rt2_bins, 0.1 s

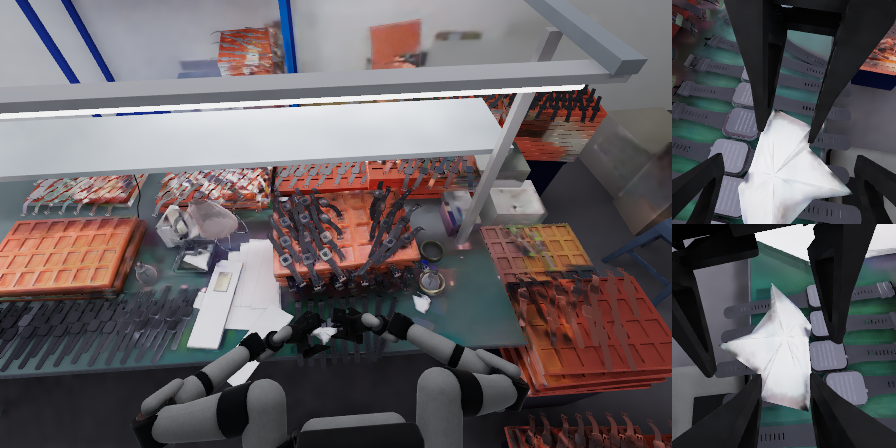R 361 24 106, 6 76 -64, 100 -8 -1, 30. L 355 60 102, 14 -83 -54, -99 -16 -1, 84. Camera -47 31 1179, 63 -3 -78, -6 -100 -1

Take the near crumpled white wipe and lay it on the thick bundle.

0 128 128 128 128 128 128 179 128 128 128 129 128 129 30
